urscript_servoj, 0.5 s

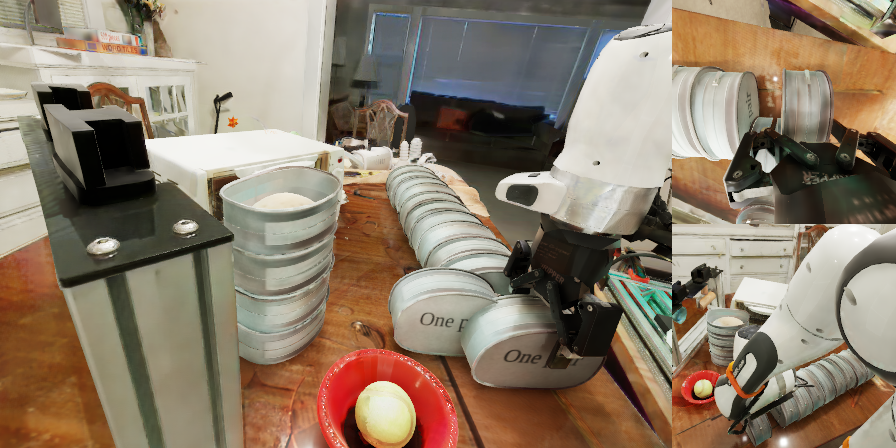R joints 27 -7 0 -167 1 159 2, 297 154 76, -4 0 -100, -41 91 1, 88. Camera 443 549 363, 29 -85 -44, -92 -37 10
servoj([0.4790, -0.1214, -0.0058, -2.9065, 0.0101, 2.7790, 0.0281])
rq_move(0)

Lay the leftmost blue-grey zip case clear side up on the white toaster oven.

servoj([0.4698, -0.2243, 0.0145, -2.9426, -0.0211, 2.7467, 0.0594])
rq_move(115)
